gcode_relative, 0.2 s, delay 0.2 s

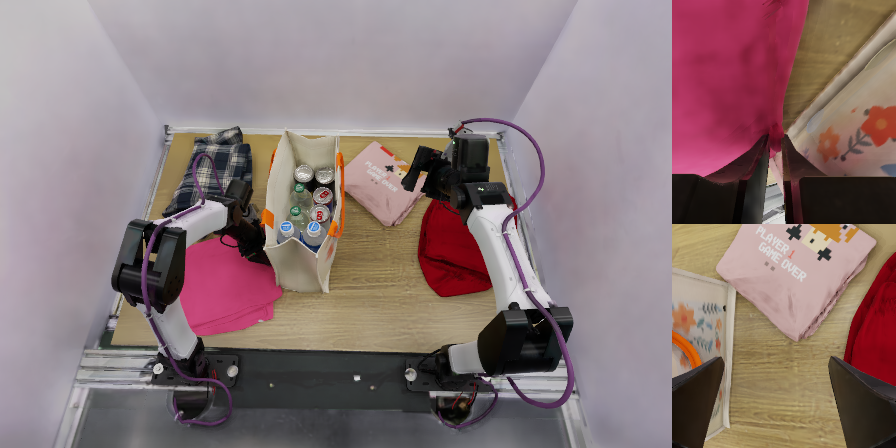R 403 -232 233, 73 21 -65, -3 -94 -34, 84. L 289 153 19, 0 -39 -92, 38 -85 36, 11. Camera -97 -34 957, 47 1 -88, 2 -100 0

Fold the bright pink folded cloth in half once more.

T2 G91 G1 X-7.0 Y14.3 Z36.7 A0.8 B-1.9 C-1.4 S0.0
